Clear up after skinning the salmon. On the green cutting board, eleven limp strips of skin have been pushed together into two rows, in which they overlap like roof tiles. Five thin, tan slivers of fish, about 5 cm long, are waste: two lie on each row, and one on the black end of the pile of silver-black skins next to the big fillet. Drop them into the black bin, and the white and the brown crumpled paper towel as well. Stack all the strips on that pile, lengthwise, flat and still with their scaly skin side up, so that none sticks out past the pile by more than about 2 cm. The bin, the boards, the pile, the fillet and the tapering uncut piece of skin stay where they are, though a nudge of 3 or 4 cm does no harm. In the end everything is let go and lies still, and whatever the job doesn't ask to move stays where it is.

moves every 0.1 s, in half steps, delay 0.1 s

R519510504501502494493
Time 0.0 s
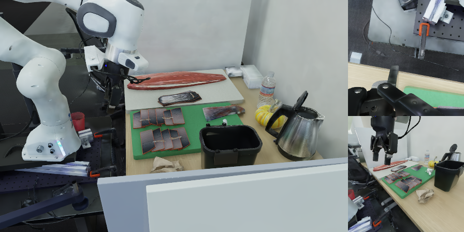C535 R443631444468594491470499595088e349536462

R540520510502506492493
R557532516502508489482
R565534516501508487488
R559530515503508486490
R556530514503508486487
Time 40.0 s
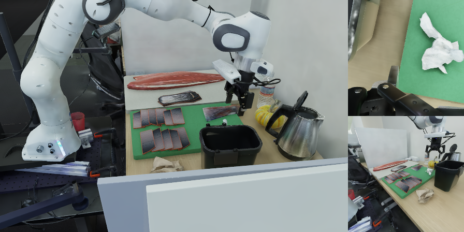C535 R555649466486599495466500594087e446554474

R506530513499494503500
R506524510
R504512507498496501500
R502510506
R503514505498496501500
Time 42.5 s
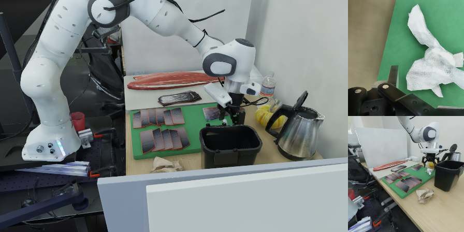C535 R552673472492600496459500591087e448556476

R501514502
R500514500
R502516499
R500516500
R500512500
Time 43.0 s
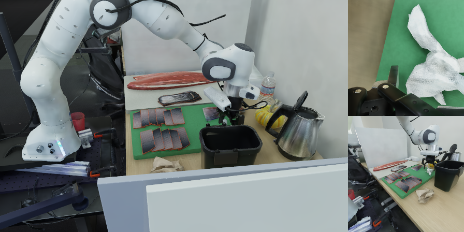C535 R552677472492600496459500591087e449558476

R500506500500500500460
R503500501500500500460
R503500501500500500460
R503500501500500500460
R500502500501500502460
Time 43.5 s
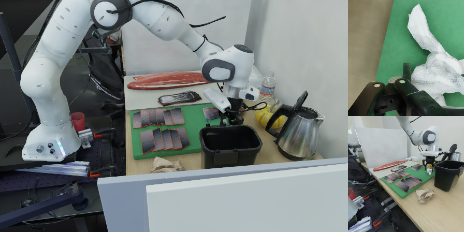C535 R552678472492600496459501591059e450558476

R500502500501500502460
R500502500500500500460
R502502499500500500466
R500500500500500500468
R500500500500500500468
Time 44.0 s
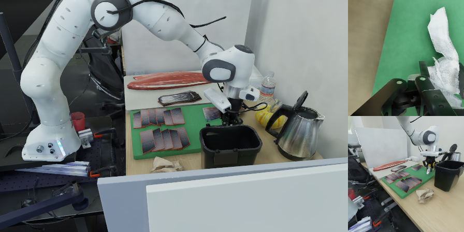C535 R552678472492600496459500591032e449558476

R500500500500500500468
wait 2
R500472500
R500444500501502497490
R498404501501504497490
R494390499501506497490
R494388499500506500490
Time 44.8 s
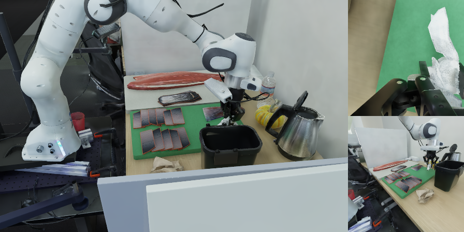C535 R553665472494600497461500592032e445553475

R497390499499506498490
R499398487501506497490
R495408473501506497490
R492444446502506499490
R494472438
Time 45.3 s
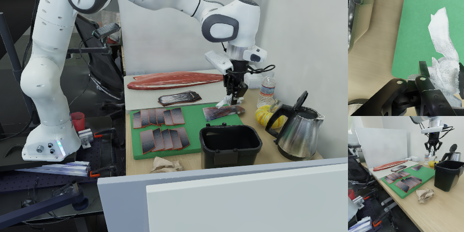C535 R552638468496600498467500594032e437545473

R494490438501504497490
R492492439
R491494437501502497490
R491500433502504499490
R493500433
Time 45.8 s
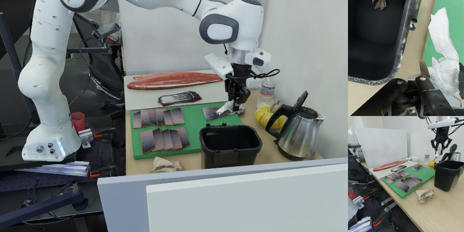C535 R550635450497600499470500595032e435543469

R493498436501502497490
R496498441501504497490
R496500464
R497500473
R499500472
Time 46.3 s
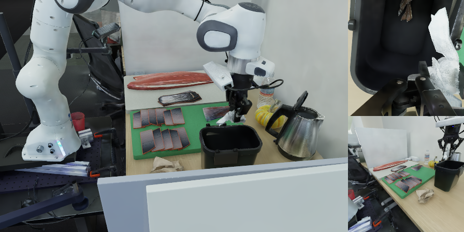C535 R549635436498600500472500596032e435543465

R498498463499502498490
R497498473
R498498485
R499500487
R499498484
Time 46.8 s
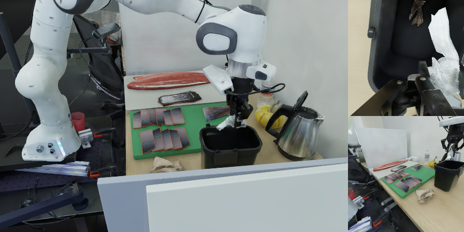C535 R548635430499600499473500596032e435543463

R500500486502502499490
R500500486
R499500487
R500498493499500498538
R500498500499500498538
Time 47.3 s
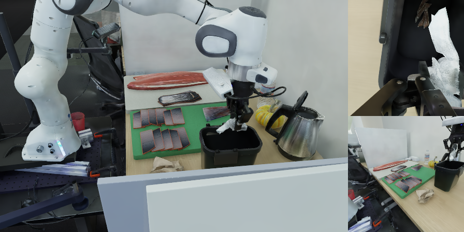C535 R548635426499600500474500597032e435544462

R500498500500500500538
R497498499500500500529
R499498498500500500519
R500498500500500500510
hold
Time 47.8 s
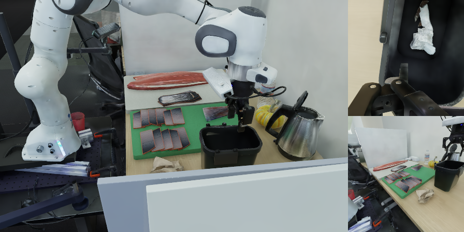C535 R548635426500600500474500597070e435543462

hold
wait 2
R476500499500504500505
R452500499500506500505
R432500498500508500509
R432502498499510498505
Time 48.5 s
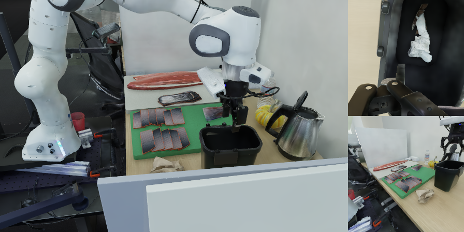C535 R541635426499600500477499597075e430540462

R432512498499510498512
R431516499499510498507
R435518498500510500506
R440522498499510498500
R440532498497510499500
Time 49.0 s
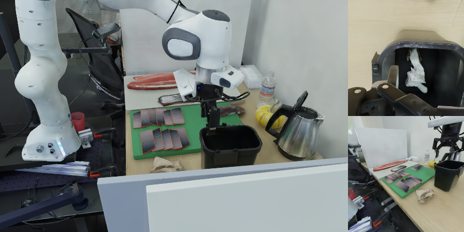C535 R524638425499600501486499599088e416533462

R441534500497508499500
R443536500500508500500
R447538498500510500500
R448542497499510498500
R450542499499510498500
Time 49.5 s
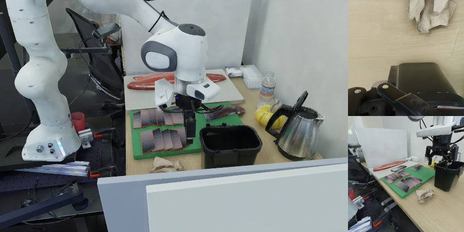C535 R509647425499600500495500600088e407530462

R447540498499510498500
R450538496499508498500
R470522498
R478518499500504500500
R480516498500506500500
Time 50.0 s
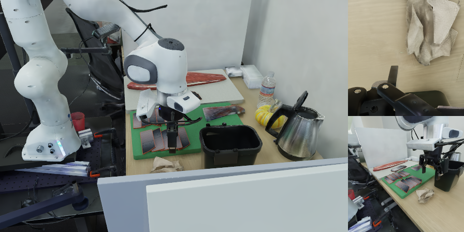C535 R498656425500600500501500600088e402529462

R473522498
R479516497499504498500
R485510498
R489508498
R488510500500502500500
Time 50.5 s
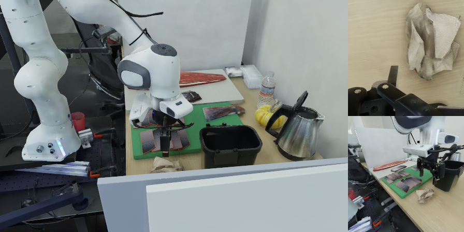C535 R493660425499600500505500600088e400529462

R487510499
R489510498500504500500
R492508498
R494504499
hold
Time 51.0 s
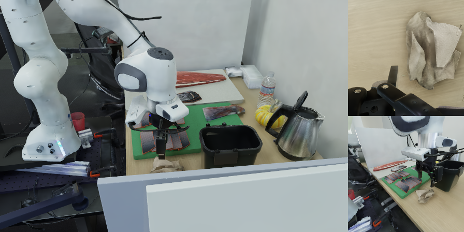C535 R490662425499600500507500600088e400529461

hold
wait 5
R501520502
R499542503
R502562503
R504560502
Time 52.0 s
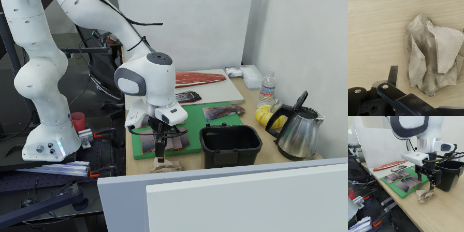C535 R489668425499600500507500600088e403529461

R503536501
R503528501
R501526502
R503532501
R503526501
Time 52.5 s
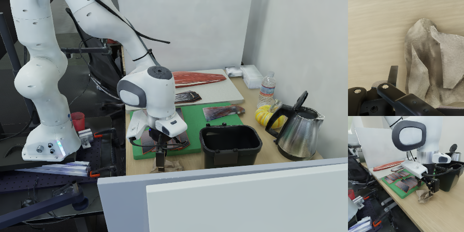C535 R489677425499600500507500600088e412532461

R503518501
R503516501
R503516501
R503516501
R502516499
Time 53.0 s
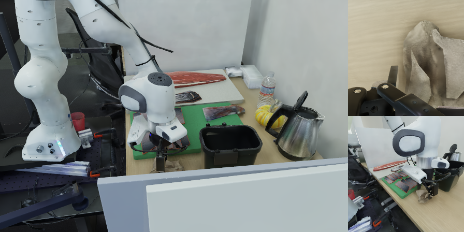C535 R489682425499600500507500600088e417533461

R502512499
R503506498501500497460
R503500501501500497460
R500502500500500500460
R499500503501500502460
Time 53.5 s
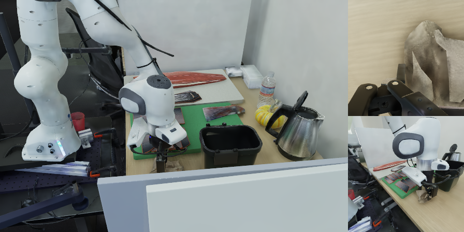C535 R489684425500600500507500600069e418534461

R501500502500500500460
R500502500500500500460
R498504501500500500460
R498504501501500502466
R498504501501500502466
